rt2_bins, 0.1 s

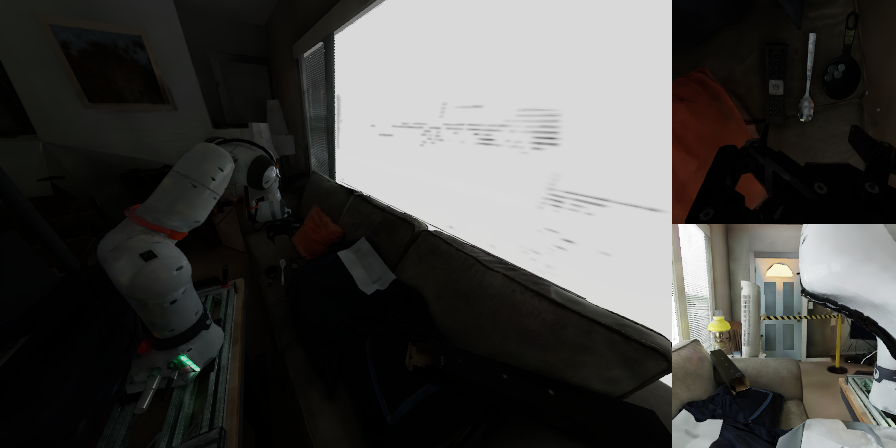R 313 569 137, 5 6 -100, -99 11 -4, 88. Camera 270 -455 794, 31 82 -48, 93 -36 0

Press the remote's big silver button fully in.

0 128 128 128 128 128 128 1
